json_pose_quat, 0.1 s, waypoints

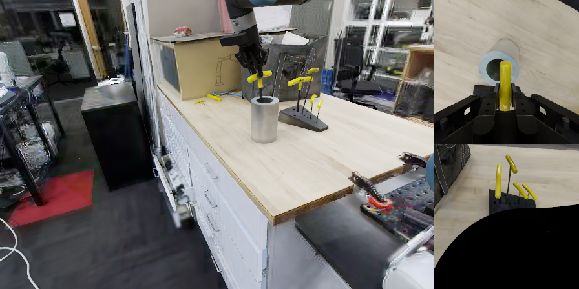R 630 110 253, 1 -29 -96, 92 37 -11, 16. Camera -100 571 440, 82 -33 -48, -40 -91 -7
{"arm": {"position": [0.630, 0.110, 0.253], "rotation": [0.086, 0.548, 0.823, -0.122], "gripper": 0.016}}

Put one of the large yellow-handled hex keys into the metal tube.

{"arm": {"position": [0.629, 0.110, 0.215], "rotation": [0.082, 0.545, 0.825, -0.124], "gripper": 0.000}}
